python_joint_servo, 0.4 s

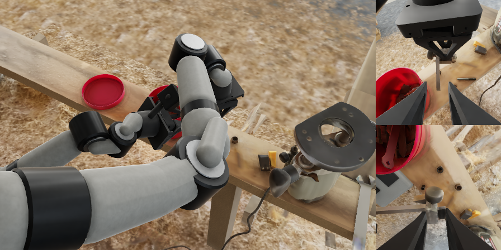R joints -53 19 -51 -72 -16 71 -72, 540 -161 126, -1 0 -100, 80 -59 -1, 25. L joints 7 3 -42 -121 -14 55 2, 479 -105 144, 76 -42 -50, -55 -82 -15, 29. Camera -14 -384 921, 51 27 -82, 47 -88 0
right.servo_j([-0.927, 0.336, -0.886, -1.252, -0.278, 1.241, -1.252])
right.gripper.move(0.025)
left.servo_j([0.131, 0.054, -0.728, -2.114, -0.238, 0.963, 0.026])
left.gripper.move(0.029)

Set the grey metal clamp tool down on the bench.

right.servo_j([-0.933, 0.330, -0.887, -1.244, -0.281, 1.246, -1.254])
right.gripper.move(0.000)
left.servo_j([0.161, -0.003, -0.718, -2.084, -0.323, 0.960, -0.013])
